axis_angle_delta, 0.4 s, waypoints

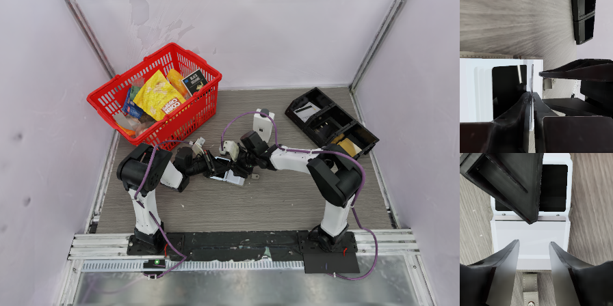R 287 9 30, 20 65 -73, 96 -27 2, 39. L 298 54 26, 45 -82 -35, -10 -43 90, 2. Camera -171 10 952, 50 2 -86, -1 -100 -3

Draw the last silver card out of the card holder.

right position: -0.9 -1.2 -1.3; rotation: -0.79 0.58 -0.19 3.2; gripper: 4.0
left rotation: 0.17 -0.98 0.10 0.6; gripper: 0.3
